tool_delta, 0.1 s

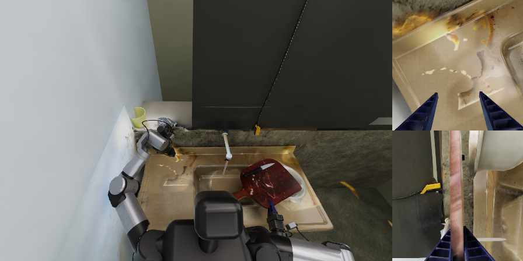R 471 961 322, 15 -3 99, -1 100 3, 15. L -157 883 595, 14 93 35, 93 0 -38, 59. Camera 1216, 2 73 68, 100 -3 0

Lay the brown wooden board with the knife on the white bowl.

R532499516501516500485 L500500500500500500501
